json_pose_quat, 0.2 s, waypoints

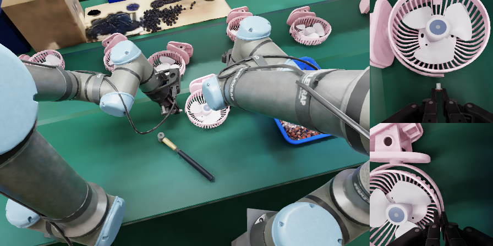R 415 -154 72, -1 10 -100, 12 -99 -10, 6. L 393 34 48, 7 -37 -93, -99 -12 -2, 10. Camera -76 -102 738, 51 12 -85, 12 -99 -7
{"right": {"position": [0.415, -0.154, 0.072], "rotation": [0.050, -0.997, -0.060, 0.001], "gripper": 0.006}, "left": {"position": [0.393, 0.034, 0.048], "rotation": [0.119, 0.734, -0.652, 0.151], "gripper": 0.010}}

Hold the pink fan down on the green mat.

{"right": {"position": [0.415, -0.154, 0.071], "rotation": [0.049, -0.997, -0.060, 0.002], "gripper": 0.000}, "left": {"position": [0.395, 0.022, 0.048], "rotation": [0.119, 0.734, -0.651, 0.150], "gripper": 0.000}}
